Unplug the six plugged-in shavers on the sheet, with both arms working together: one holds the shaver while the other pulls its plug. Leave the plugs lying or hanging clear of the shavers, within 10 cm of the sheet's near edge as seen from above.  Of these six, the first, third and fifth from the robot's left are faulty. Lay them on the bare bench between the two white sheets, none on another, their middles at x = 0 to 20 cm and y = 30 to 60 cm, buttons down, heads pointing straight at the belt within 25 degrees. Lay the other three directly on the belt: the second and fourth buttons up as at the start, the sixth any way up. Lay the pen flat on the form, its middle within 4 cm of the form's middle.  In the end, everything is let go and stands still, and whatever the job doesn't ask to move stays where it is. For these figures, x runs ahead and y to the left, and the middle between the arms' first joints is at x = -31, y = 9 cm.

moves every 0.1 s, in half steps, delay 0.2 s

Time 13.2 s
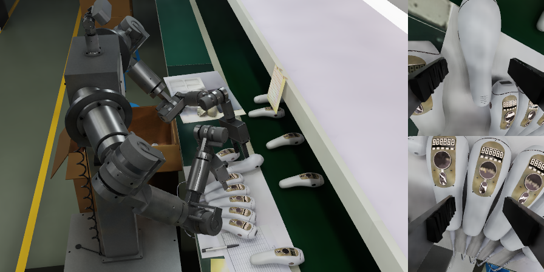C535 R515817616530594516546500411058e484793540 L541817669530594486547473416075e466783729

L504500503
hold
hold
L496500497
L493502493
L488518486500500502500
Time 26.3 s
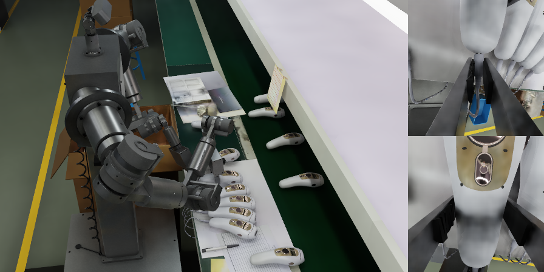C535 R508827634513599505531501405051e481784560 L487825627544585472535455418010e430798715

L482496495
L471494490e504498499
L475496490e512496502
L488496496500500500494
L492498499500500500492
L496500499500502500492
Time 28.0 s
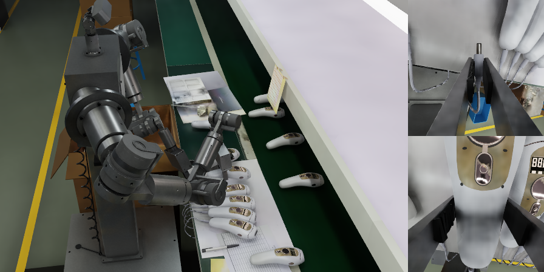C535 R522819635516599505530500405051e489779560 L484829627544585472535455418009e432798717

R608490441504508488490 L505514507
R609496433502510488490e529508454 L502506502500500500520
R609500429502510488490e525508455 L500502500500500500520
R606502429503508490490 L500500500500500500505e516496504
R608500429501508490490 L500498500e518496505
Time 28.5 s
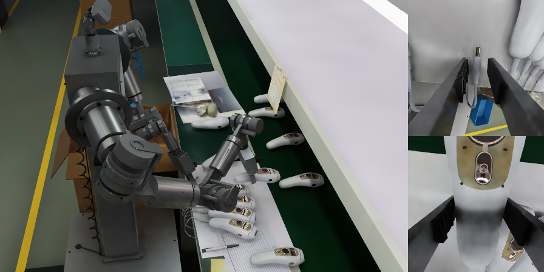C535 R551816620527596506522500403051e500776550 L486832629544585473535455418029e433799721

R609500429501508492490 L502474500
R608502429503506494490 L500452500
R605514433e522488473 L492432499498502498500
R604524439e520482485 L486420500499504496500
R586542464 L484446500499506496500
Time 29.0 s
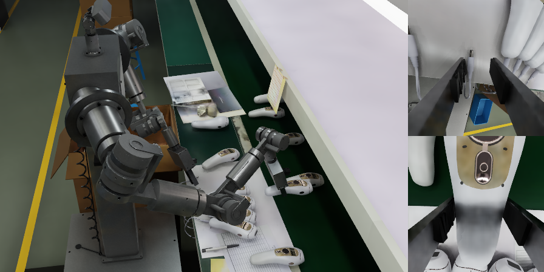C535 R582817601534594506518500402050e509774539 L485823629544585472535455418029e436798719

R573554483 L484472500497506493500
R543550494 L490490502499504496500
R518544501 L494500501
R506530501 Le515496508
R498516502e488506510 Le517496509
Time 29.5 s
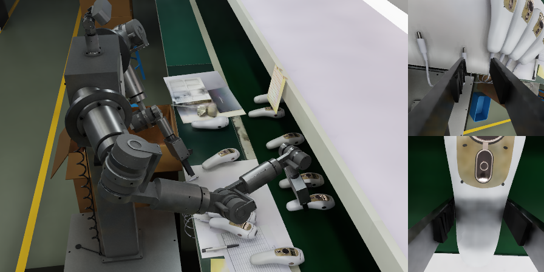C535 R598830595534594506517500401050e512770538 L482815629546583470530453417029e436797718

R498510502e488506512
R497506504
R500502502500500500514
R500500500500500500509
hold
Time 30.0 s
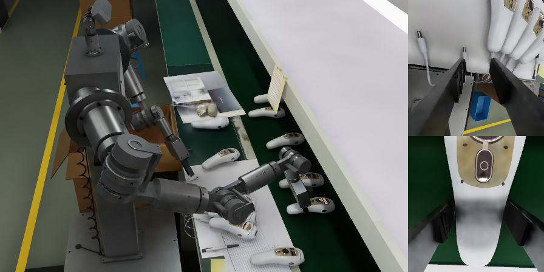C535 R598833596534594506517500401057e511771540 L482815629546583470530453417029e438796718

hold
hold
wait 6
R498496500
R498492500
R478478497
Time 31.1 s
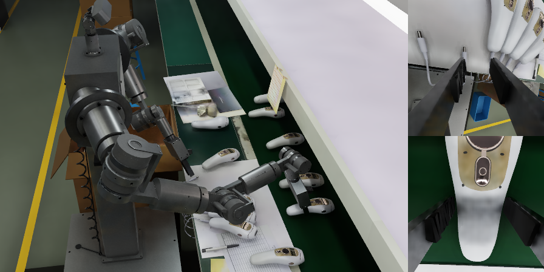C535 R598832596534594506517500401060e510772539 L482815629546583470530453417029e438796719

R458464494
R430458492
R406452490
R396466503e446550498
R390478516500498498500e442546512
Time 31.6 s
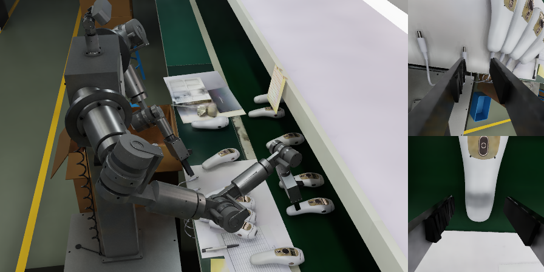C535 R583822594533594506517500401060e504779537 L482815629546583470530453417029e438796719

R384490533500496500500
R382498543
R382498547500496500500
R382500547
R382498549500496500500
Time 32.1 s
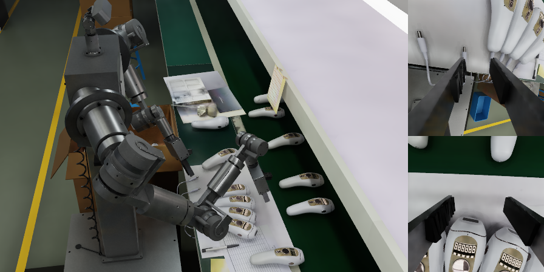C535 R551818602534594506519499402060e489789541 L482815629546583470530453417029e438796719

R382494549500494500500
R393494543
R403494540502496500500
R435496527
R468498513e474504514
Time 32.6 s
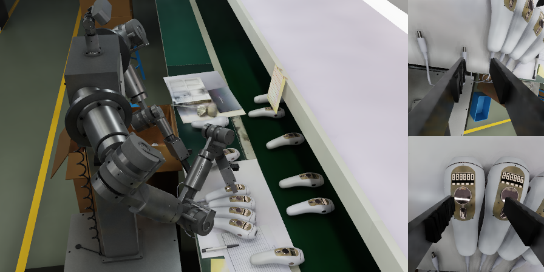C535 R521817614534594508523500403060e476794548 L482815629546583470530453417029e438796719

R487498506
R495500503
hold
hold
R496506501
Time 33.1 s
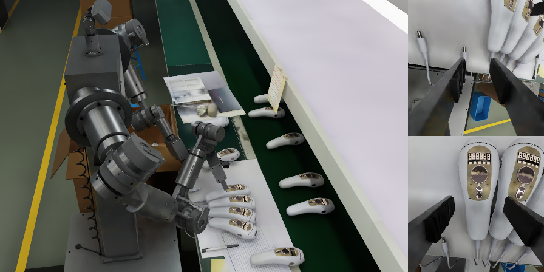C535 R517817616533594508523500403060e470795550 L482815629546583470530453417029e438796719

R493512503
R489530504
R487544504
R492544501
R498540500
R498532500
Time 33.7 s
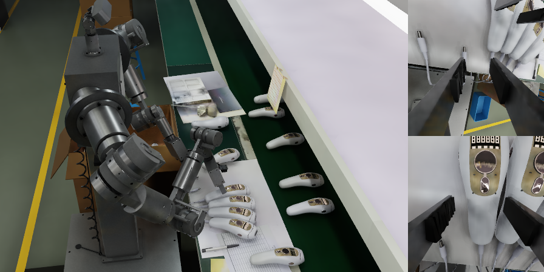C535 R514825617534594508524500403059e467797548 L482815629546583470530453417029e438796719

R498526498
R500524498 Le511498508
R500524500 Le513498508
R498514500
R498506498
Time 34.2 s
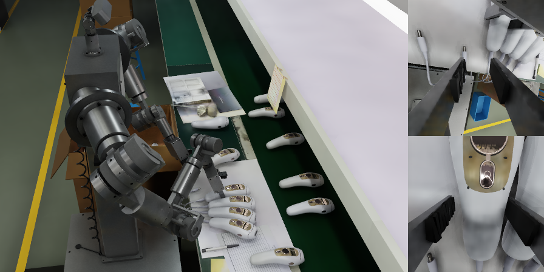C535 R514832617534594508523500403059e465799545 L482815629546583470530453417029e439796719

R500502500500500502460
R500500500500500502460
R502500500500500500460
R500500500500500500460
R500500500500500500460
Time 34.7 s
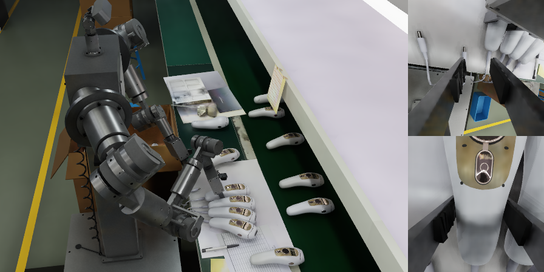C535 R514833617533594508523500403050e465799545 L482815629546583470530453417029e440796719

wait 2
R500494500 L500500498
R500486500
R500472502499500510490 L507500483
R497462504495500519490 L513500466498500500500
R499472506495500521490 L519498452
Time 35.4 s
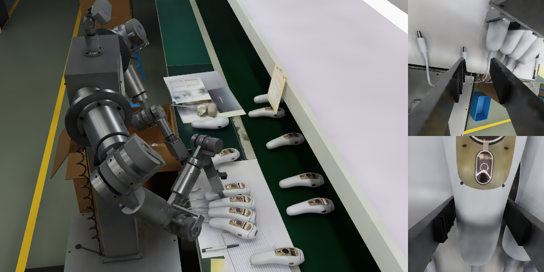C535 R514830617529595507523500403050e466797547 L482815627546583470530453417029e440795717

R501488508494500525490 L523498443
R501494504498500516490 L517498456498498500500
R502496502 L510498471e522482485
L506498487e521486495
L504498499
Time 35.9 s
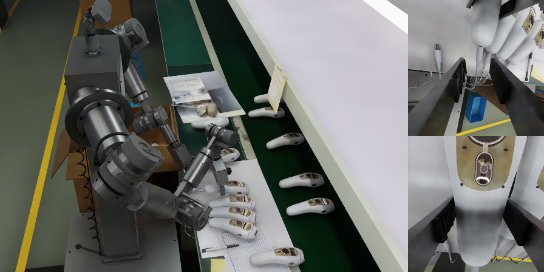C535 R514826618514599504523500403050e472792554 L486815616546583468531452418029e443791711

hold
hold
L504508499500502498500
L509518495502504498500
L520536491502506500500
L528550486502506500500
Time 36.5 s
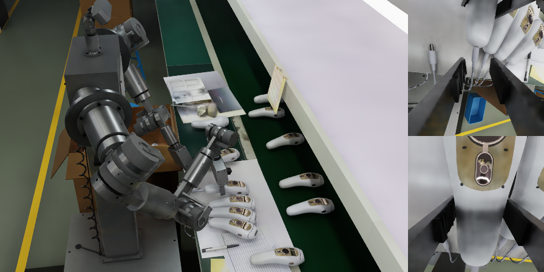C535 R514826618514599504523500403050e472792554 L488817615547583468529452417029e446789711

L522538491e521494509
L513520494e519492507
L508510497
L502504500
L500502500500500500472
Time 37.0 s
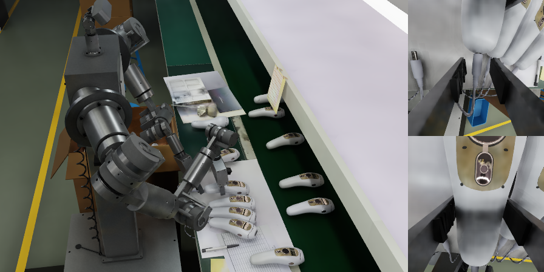C535 R514826618514599504523500403050e472792554 L493825612546583468527453416029e449789712

L500500500500500500472
L500500500500500500491
L500500500500500500491
L500500500500500500492
hold
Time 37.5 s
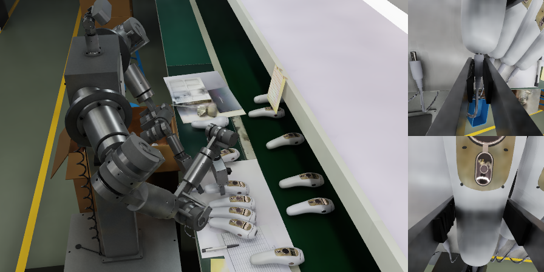C535 R514826618514599504523500403050e472792554 L493825612546583468527453416009e449788712

hold
L498500500
L496500499
L482498497e506496501
L471494494e502498498
L479494495
L484498496498500500492
L492500497500500500492
Re510496499 L498500500500500500492
